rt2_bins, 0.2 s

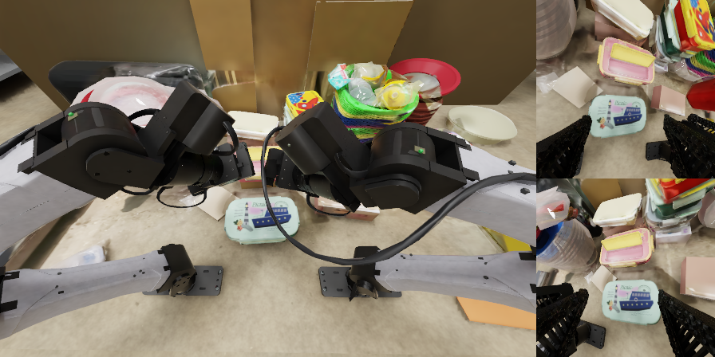R 182 -35 242, 67 32 -67, 7 -92 -38, 93. L 179 88 243, 59 -25 -77, 10 -92 37, 93. Camera -86 1 553, 62 1 -78, 1 -100 -1

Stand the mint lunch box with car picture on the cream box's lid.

0 120 128 114 127 129 130 0 119 128 115 128 129 129 0
